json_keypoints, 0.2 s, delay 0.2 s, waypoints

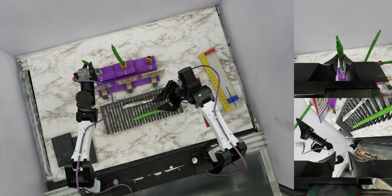R 318 -94 256, 13 72 -68, -75 -38 -54, 44. L 576 164 243, 99 -17 -1, -17 -98 7, 17. Camera 236 -21 1342, 11 -3 -99, -27 -96 0
{"right": {"points": [302.5, -180.3, 338.1, 341.8, -81.9, 273.3, 294.0, -106.5, 238.6]}, "left": {"points": [457.3, 183.6, 244.3, 572.5, 145.3, 244.1, 578.7, 181.8, 241.5]}}

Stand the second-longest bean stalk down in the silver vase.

{"right": {"points": [301.9, -179.9, 337.4, 341.9, -81.7, 272.7, 294.0, -106.1, 237.7]}, "left": {"points": [456.3, 178.8, 229.7, 572.7, 147.7, 229.3, 576.2, 167.4, 228.3]}}
